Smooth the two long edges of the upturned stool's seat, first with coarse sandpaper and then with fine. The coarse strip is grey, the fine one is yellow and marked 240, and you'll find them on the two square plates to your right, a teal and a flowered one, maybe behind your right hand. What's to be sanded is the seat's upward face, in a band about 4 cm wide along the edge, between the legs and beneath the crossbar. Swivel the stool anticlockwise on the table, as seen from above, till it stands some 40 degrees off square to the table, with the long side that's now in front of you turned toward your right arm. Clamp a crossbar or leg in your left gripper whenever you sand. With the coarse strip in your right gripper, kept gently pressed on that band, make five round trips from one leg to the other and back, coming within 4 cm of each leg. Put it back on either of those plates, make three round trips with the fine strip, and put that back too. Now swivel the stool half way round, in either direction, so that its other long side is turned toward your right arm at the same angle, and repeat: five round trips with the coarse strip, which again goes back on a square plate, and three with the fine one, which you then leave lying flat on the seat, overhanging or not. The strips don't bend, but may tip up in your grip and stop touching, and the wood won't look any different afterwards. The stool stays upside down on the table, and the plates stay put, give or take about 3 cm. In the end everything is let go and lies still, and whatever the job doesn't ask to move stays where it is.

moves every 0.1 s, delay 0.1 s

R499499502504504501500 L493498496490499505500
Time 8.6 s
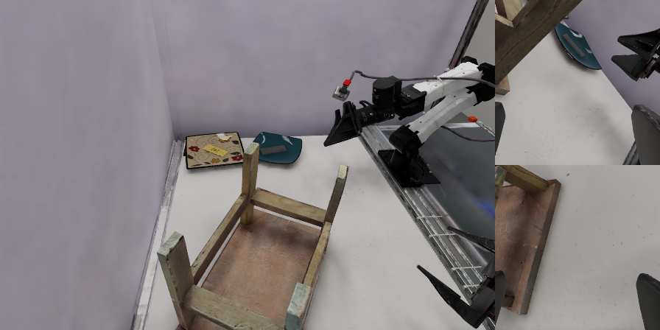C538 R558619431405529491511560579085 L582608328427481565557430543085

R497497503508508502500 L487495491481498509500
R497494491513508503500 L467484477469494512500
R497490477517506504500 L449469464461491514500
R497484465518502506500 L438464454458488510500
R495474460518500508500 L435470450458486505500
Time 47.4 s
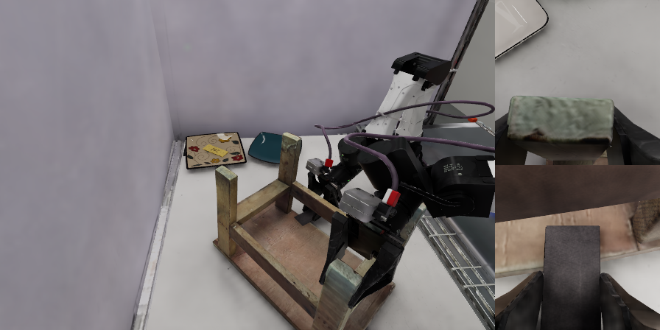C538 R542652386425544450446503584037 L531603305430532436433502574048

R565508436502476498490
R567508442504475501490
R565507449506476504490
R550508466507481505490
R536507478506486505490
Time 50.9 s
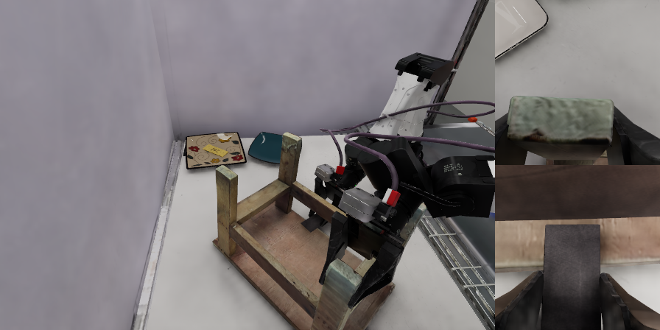C538 R543652385426544450443498582037 L531603305430532436433502574048

R489506522495510495490
R497506510496505496490
R497498498499501500490
R495490490501497504490
R495490491501498504490
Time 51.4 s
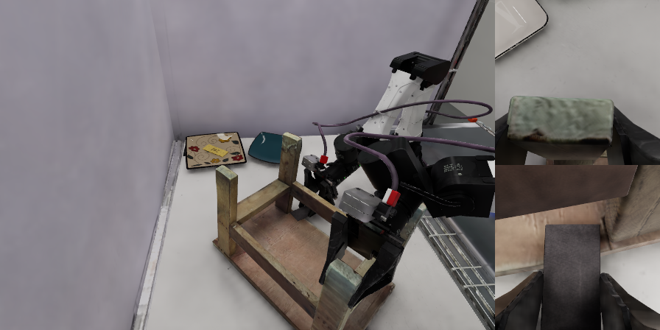C538 R538652392422544455451503587037 L531603305430532436433502574048

R496492494501498503490
R499498498
hold
hold
hold
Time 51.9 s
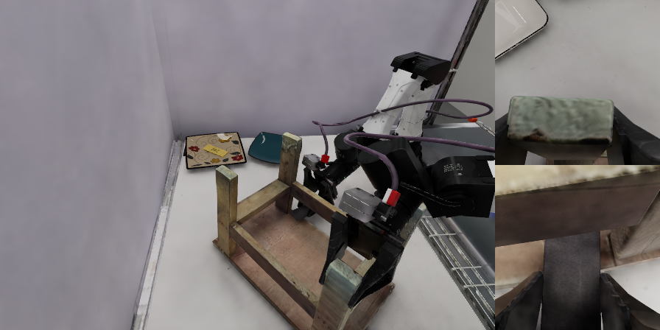C538 R537650390422542454449501586037 L531603305430532436433502574048

hold
R503508504500502495490
R507516507500503491490
R510519509501504489490
R510520510501504488490
R512514500500501491490
R515511491500498493490
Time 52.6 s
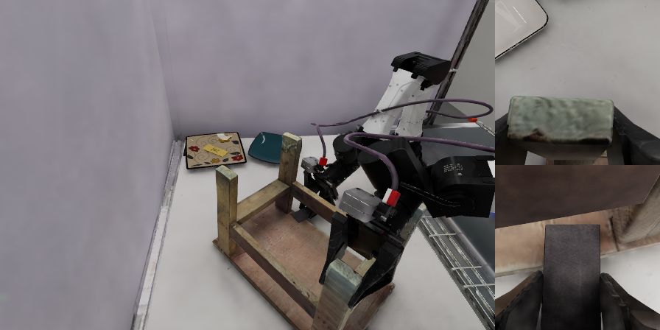C538 R538652391424547455450502587037 L531603305430532436433502574048

R529511472500491495490
R543510453500485495490
R559509439501479497490
R567508435502476498490
R568508442504475501490
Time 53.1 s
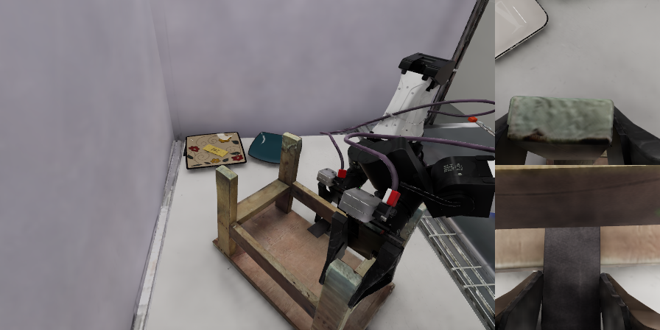C538 R551653375433548443436503577037 L531603305430532436433502574048

R565508450506475503490
R550507467506481505490
R537507479506485505490
R510507497505495503490
R491507510503501501490
